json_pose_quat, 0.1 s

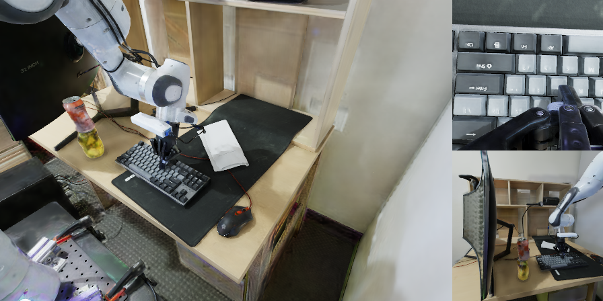R 465 59 51, -39 1 -92, 1 100 1, 0. Camera 89 -491 632, 62 46 -64, 58 -81 -1
{"arm": {"position": [0.465, 0.059, 0.051], "rotation": [0.201, -0.003, -0.980, -0.004], "gripper": 0.000}}

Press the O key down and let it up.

{"arm": {"position": [0.471, 0.060, 0.040], "rotation": [0.188, -0.011, -0.982, -0.004]}}
